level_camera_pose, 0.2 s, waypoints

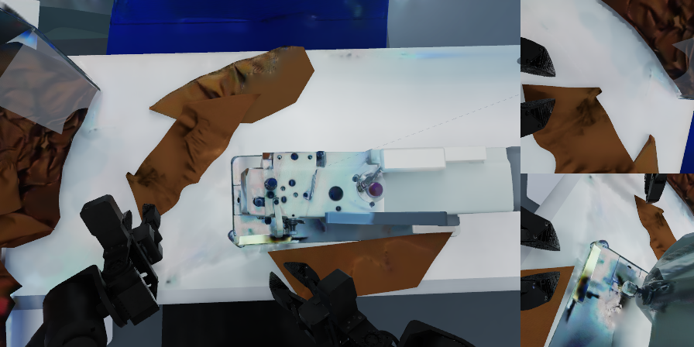R 64 819 -100, -48 77 42, 83 25 50, 27. L -222 839 17, -20 85 49, 92 0 38, 28. Camera 862, 3 99 11, 100 -3 0
R516705225452577542583525550027 L444710254480585549592500538028

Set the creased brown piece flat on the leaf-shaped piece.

R516705225452577542583525550028 L445711254480585549592500539028
